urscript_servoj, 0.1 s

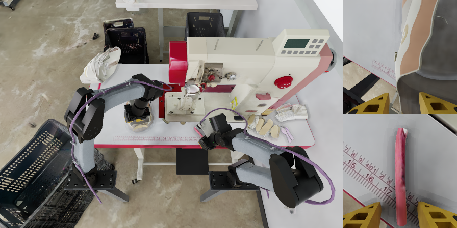R joints 24 65 18 -19 -6 -12, 192 -206 13, 33 26 -91, 61 -79 0, 37. L joints -40 114 88 -81 -14 -63, 256 143 95, -6 36 -93, 34 -87 -36, 30. Camera -157 -19 862, 50 -2 -86, 0 -100 2
servoj([0.4234, 1.1391, 0.3198, -0.3315, -0.0998, -0.2144]) # right
rq_move(155) # right
servoj([-0.7022, 1.9811, 1.5318, -1.4167, -0.2381, -1.1001]) # left
rq_move(174) # left

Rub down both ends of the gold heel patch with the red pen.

rq_move(156) # right
servoj([-0.7065, 1.9888, 1.5335, -1.4238, -0.2505, -1.1056]) # left
rq_move(173) # left
